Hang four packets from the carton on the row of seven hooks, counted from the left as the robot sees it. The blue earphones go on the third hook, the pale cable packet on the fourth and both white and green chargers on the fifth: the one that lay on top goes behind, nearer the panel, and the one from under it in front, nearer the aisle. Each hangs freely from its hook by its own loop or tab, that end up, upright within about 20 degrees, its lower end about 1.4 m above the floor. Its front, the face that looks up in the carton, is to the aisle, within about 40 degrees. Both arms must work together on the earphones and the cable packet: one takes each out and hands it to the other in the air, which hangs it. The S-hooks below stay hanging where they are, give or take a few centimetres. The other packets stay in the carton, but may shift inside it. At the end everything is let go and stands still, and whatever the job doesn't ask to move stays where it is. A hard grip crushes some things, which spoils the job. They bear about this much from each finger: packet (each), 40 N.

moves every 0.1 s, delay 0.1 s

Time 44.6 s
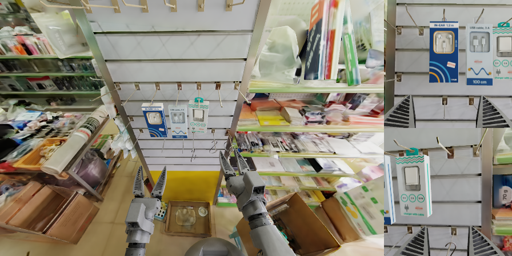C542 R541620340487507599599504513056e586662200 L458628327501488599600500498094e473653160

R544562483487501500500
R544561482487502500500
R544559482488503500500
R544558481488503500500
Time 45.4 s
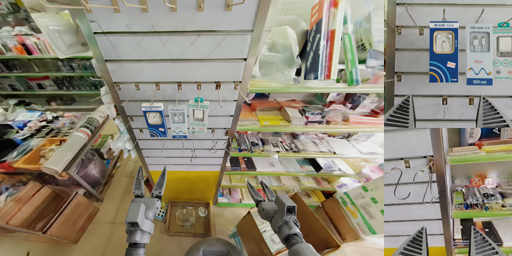C542 R578664327495538592600508502061e596661174 L458628327501488599600500498094e473653160

R547554479488508500506e493493480
R548553479488508501505e491494485
R550552479489509501506
R550552479489510500505
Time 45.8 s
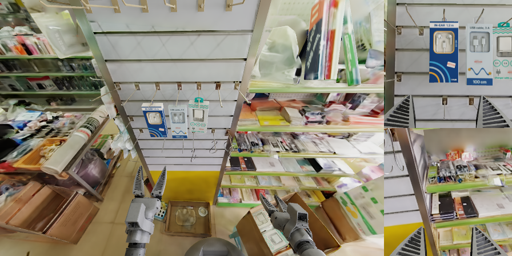C542 R598684319505551586599507489067e594659168 L458628327501488599600500498094e473653160

R549552479489510500507
R549551479489510501505
R550551479489509501506
R549550480489509501505
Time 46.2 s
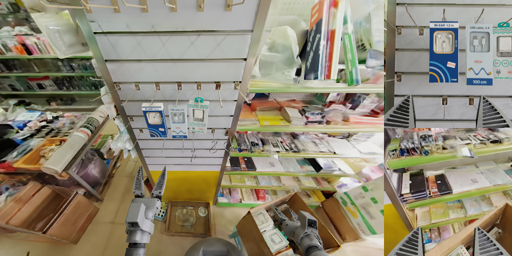C542 R619704311517563575597505474073e593658168 L458628327501488599600500498094e473653160

R549549481489510500507
R548548482490510500505
R547550483489511501506
R545552484489513502500
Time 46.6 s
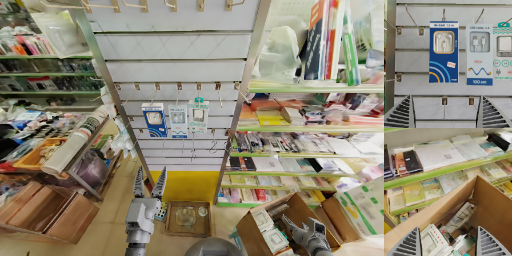C542 R639724302526574562592500461080e592660175 L458628327501488599600500498094e473653160

R531553490489516505500
R520554494489518507500
R506553501490521509500
R498552504491523510500e483497563
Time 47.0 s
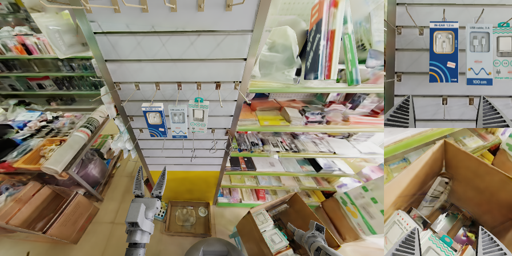C542 R652746296533585541580497441082e588662191 L458628327501488599600500498094e473653160

R491547509492521510500e490494560
R495542508492520508500
R495532509495516507500
R494525509496512506500
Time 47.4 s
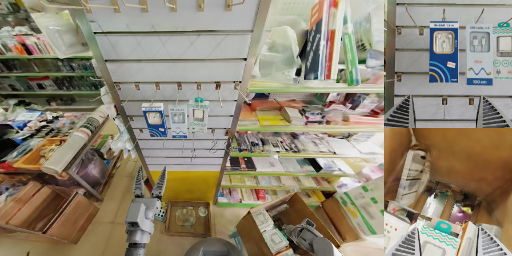C542 R651766296532593520560497420082e584660213 L458628327501488599600500498094e473653160

R498513506498506503500
R499503506
R503499502
R502500500
